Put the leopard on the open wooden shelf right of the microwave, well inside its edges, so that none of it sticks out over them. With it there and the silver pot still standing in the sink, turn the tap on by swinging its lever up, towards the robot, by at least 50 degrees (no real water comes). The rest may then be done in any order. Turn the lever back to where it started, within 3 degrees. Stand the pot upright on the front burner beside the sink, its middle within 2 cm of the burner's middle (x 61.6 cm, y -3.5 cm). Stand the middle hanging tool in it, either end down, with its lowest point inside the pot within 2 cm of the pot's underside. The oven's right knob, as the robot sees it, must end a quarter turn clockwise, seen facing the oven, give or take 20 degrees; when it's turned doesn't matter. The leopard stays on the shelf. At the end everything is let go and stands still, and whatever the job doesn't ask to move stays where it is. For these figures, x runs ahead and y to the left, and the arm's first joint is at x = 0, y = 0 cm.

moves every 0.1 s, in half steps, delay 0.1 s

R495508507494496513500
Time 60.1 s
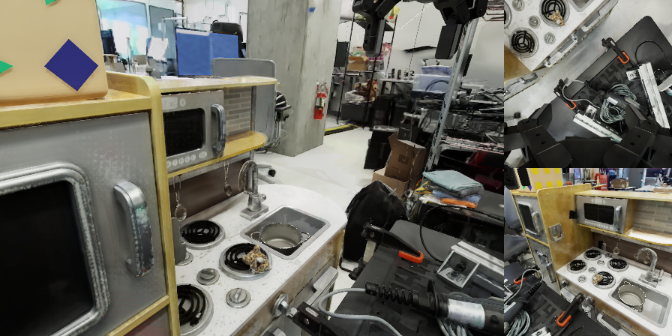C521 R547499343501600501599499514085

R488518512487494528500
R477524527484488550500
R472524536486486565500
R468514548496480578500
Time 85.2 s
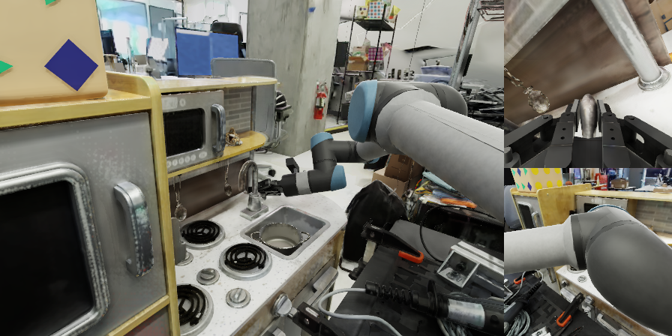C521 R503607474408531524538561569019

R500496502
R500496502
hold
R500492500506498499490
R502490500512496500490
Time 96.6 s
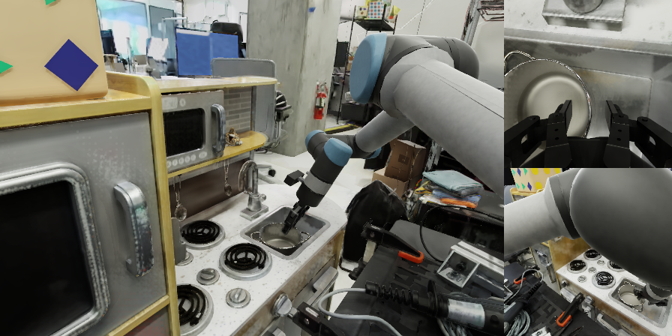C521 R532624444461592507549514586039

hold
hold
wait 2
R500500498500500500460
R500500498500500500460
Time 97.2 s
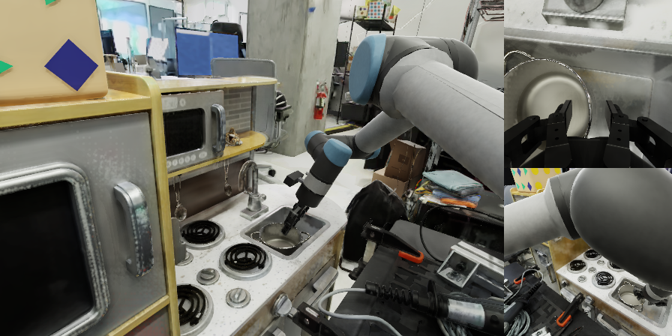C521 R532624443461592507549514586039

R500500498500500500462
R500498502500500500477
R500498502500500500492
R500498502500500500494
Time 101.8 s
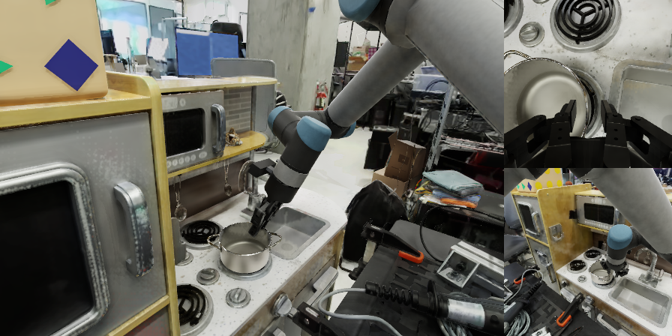C521 R506603409461592506549515586030

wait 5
R510478500
R519456497
R517432495505502507515
R509424493510502512515
R476432496524506526514
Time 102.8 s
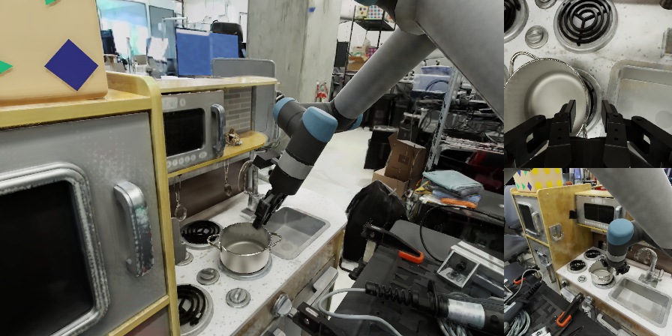C521 R509596409459591508549514586037

R450446498533508536500
R429456499539510545500
R428456496539508545500
R426456496539508545500
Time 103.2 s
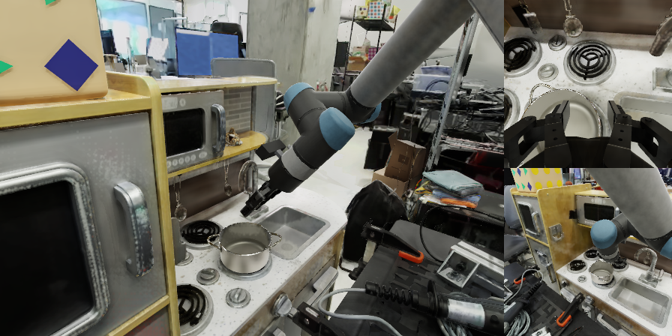C521 R500587409442576528551508586045

R426458496539508545500
R425464500537510544500
R426470504537510546500
R425482510537510546500
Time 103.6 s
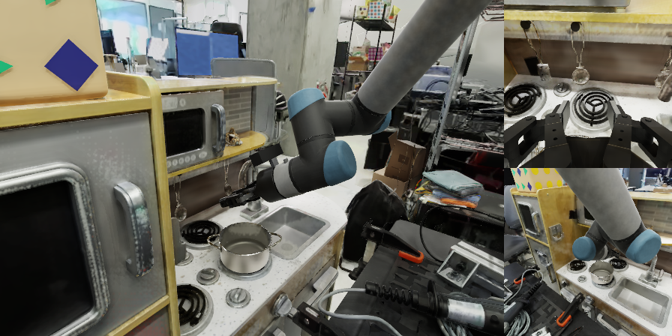C521 R487581409426548547555501584045

R427492513537508546500
R426502517535508546500
R426506519533508546500
R439508515526508539500
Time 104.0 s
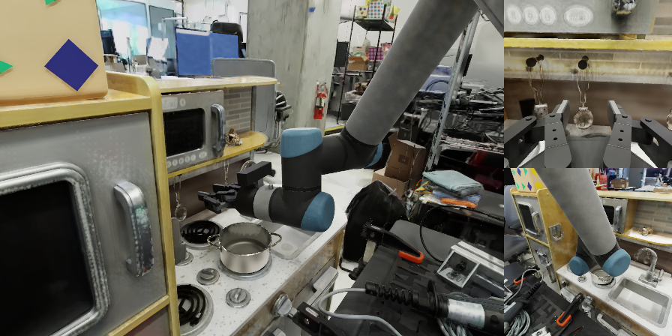C521 R474579413420512559559499580045

R451508512521506532500
R475504504511502518500
R488504500505500507500
hold
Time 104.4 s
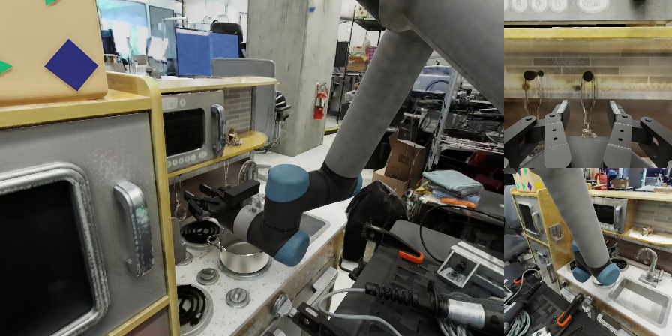C521 R466580415422491562562500578045

hold
hold
hold
R482498511
R466496525
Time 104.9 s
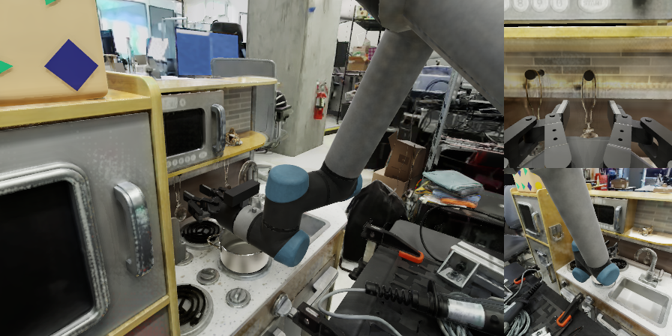C521 R466580415422491562562500578045

R449494538
R447496538
R456498533
R466502525
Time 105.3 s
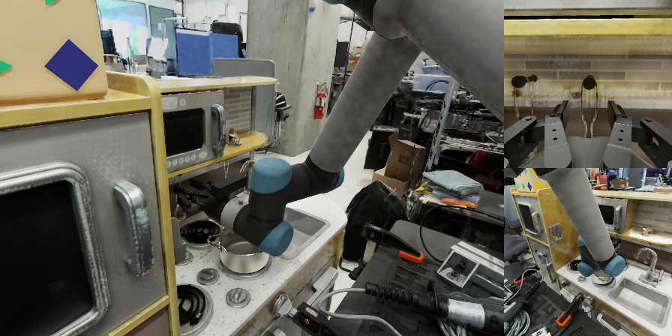C521 R457578421422491562562500579045

R474504520
R475504518
R486504512
R493506503
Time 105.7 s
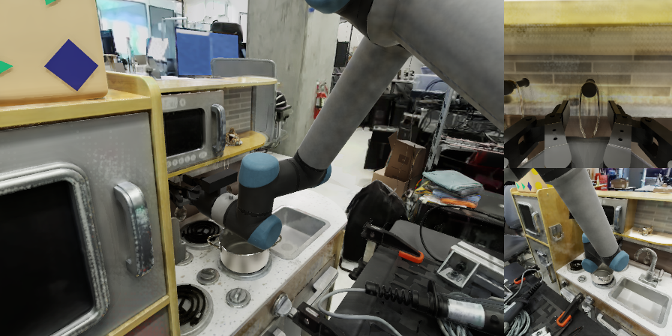C521 R452577425422491562562500579045

R500506498
R500506498
R502506500
R502506500
R500504500
hold
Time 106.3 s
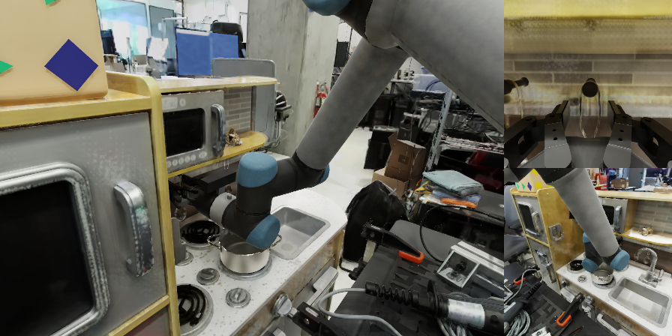C521 R452578425422491562562500579045

hold
hold
R500502500500500500460
R500500500500500500460
R500500500500500500460
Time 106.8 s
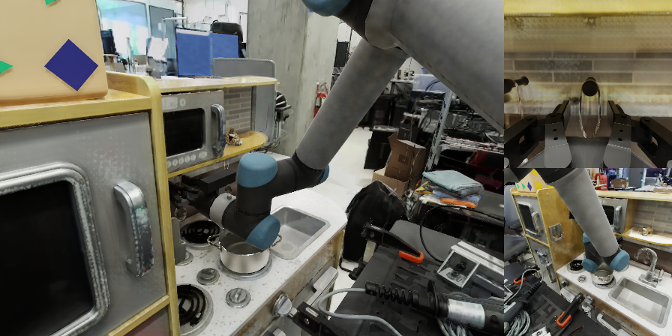C521 R452578425422491562562500579036

R500498500500500500472
R500498500500500500476
R500498500500500500476
R500498500500500500476
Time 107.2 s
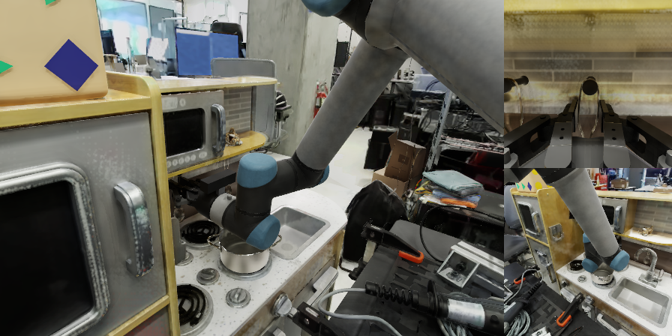C521 R452578425422492562562500578024

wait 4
R500488500
R500476500
R507472495
R514478488
R526490480
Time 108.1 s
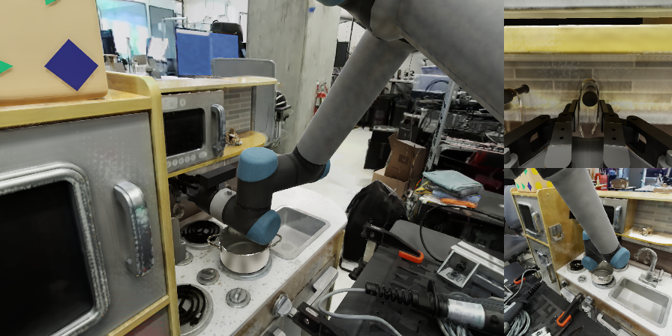C521 R452575425422492562562500579024

R530494476
R541498472502502502490
R547500471503504505490
R566504468507506507490
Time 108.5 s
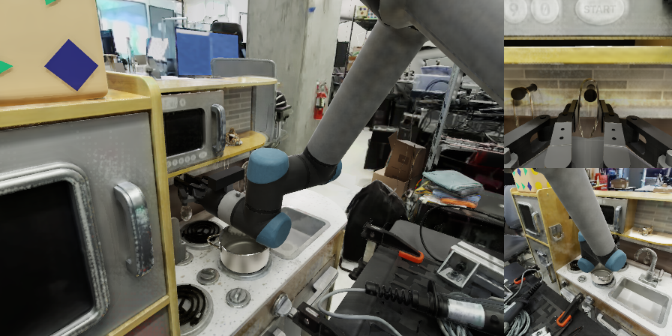C521 R458575420422492562562500578024

R578504466509508509490
R587490463507506507490
R583472463503506505490
R576450468
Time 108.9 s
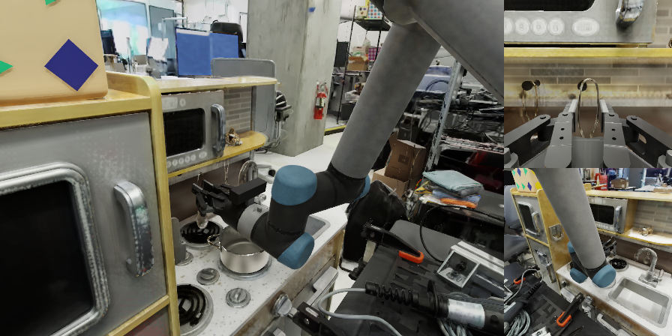C521 R472575413425487565565500576024

R570438469500502500490
R563438476495500493490
R557446475488500486490
R535486485473500469490
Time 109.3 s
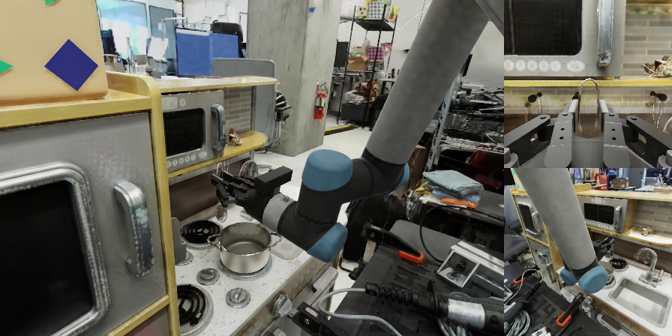C521 R484566408425490566566500575024

R517516493462500457490
R502542502454500446490
R502544502452500444490
R497564504454500446490
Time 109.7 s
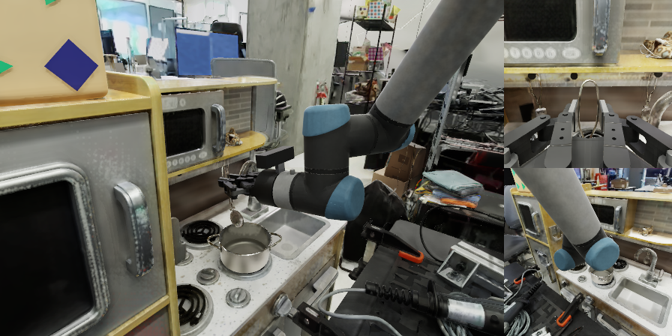C521 R487569406427526564566500575023

R495582503457500451490
R493596505466500462490
R493592505473500469490
R495576503483500481490
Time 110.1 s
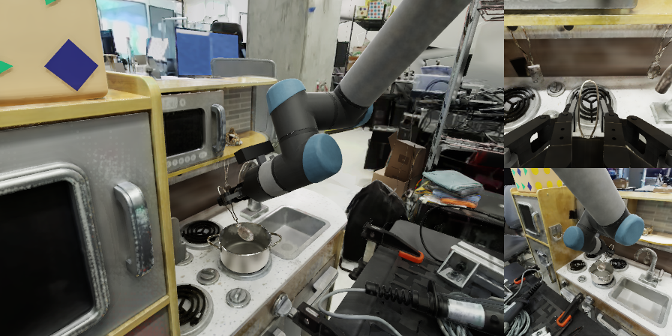C521 R486583407440560553566500575023

R496560501492500489490
R496548499
R496546499
R496532501
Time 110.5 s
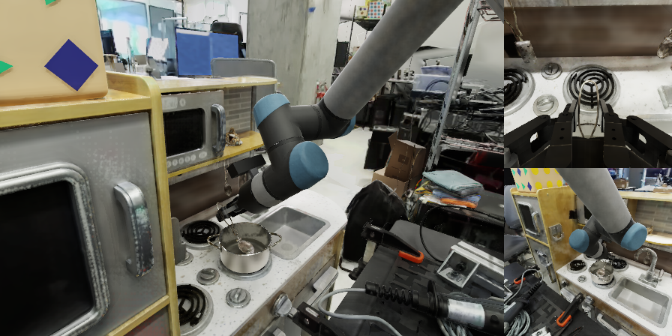C521 R486593407445567549566500575023

R498516502
R498504502
R498504502
R498504502
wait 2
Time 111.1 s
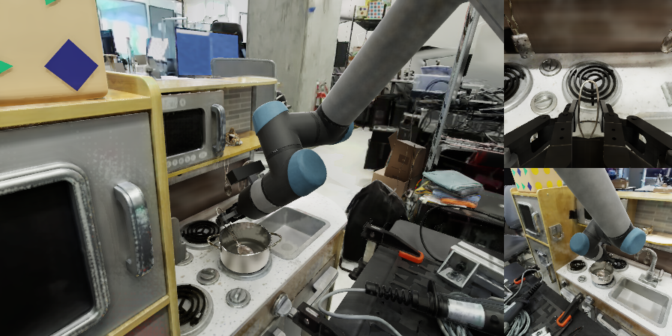C521 R486596407445567549566500575023

hold
hold
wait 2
R500500500500500500521
R500500500500500500521
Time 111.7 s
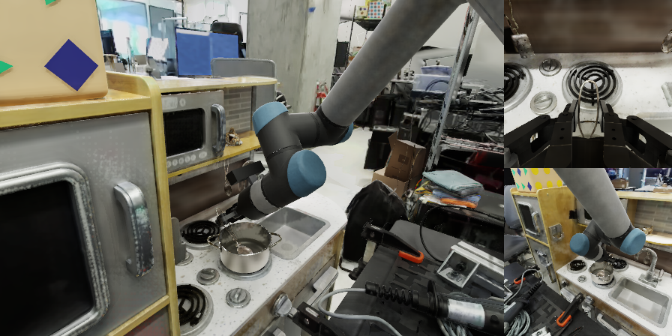C521 R486596408445567549566499575023

R500500500500500500521
R500500500500500500514
hold
hold
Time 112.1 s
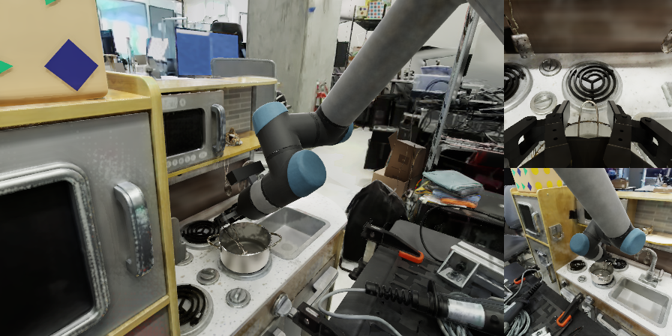C521 R486596408445567549566499575044

hold
hold
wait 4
R512482490
R526464478
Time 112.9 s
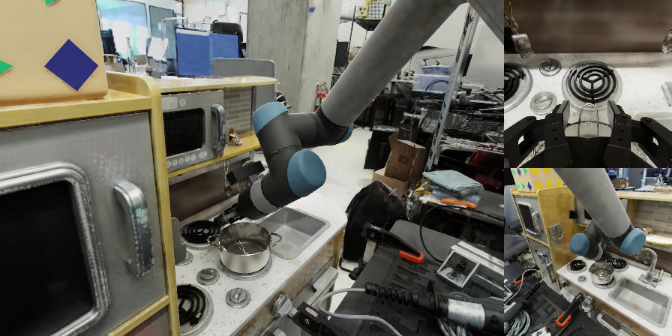C521 R486596407445567549566499575044

R540446466498500498540
R544442465495500495540
R554438454486500486539
R563434445477500478527
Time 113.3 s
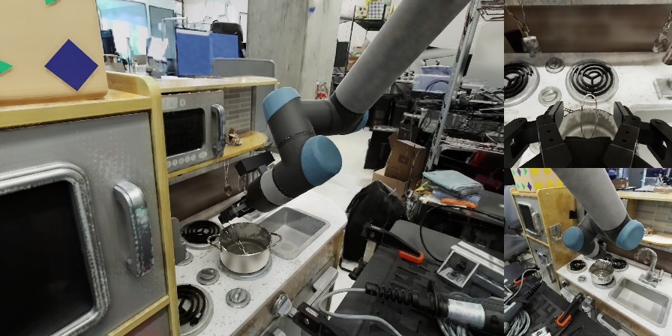C521 R492587402446569548566499575064

R570432440473500469515
R570432442473500469500
R558444455478500474500
R546454463483500481500
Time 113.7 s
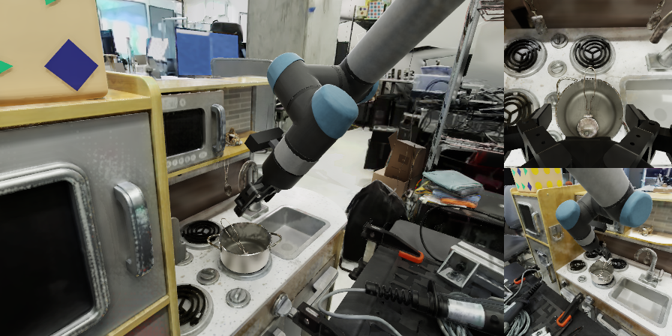C521 R503576392459584536566500575085

R525476482492502489500
R513486492497502495500
R504496501
R502494500
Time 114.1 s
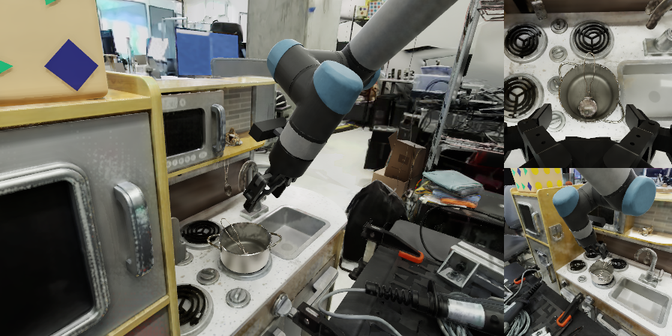C521 R507573388465588531566500575085

R502496500
R502496500
hold
hold
